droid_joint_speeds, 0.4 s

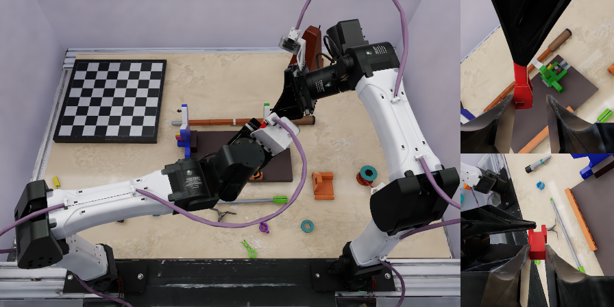R joints 12 95 103 -75 -62 -24, 279 -99 308, 0 90 -44, 76 -28 -58, 15. L joints -72 87 74 -10 -40 9, 243 -67 277, 84 -46 -29, -55 -74 -38, 33. Camera -165 -13 957, 48 1 -88, 0 -100 -1

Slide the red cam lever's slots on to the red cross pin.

[0.00, 0.00, 0.00, 0.00, 0.00, 0.00, 0.94, -0.09, -0.05, 0.08, -0.16, -0.09, -0.07, 0.62]
